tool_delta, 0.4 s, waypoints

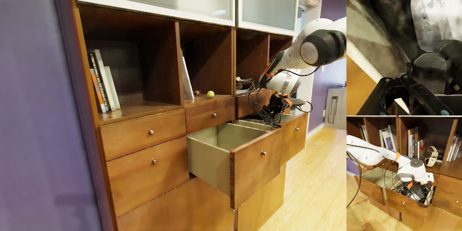R 590 304 1053, -14 91 38, -97 -4 -25, 60. Camera 474, -2 22 98, 100 8 0

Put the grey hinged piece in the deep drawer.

R492498504499498500501
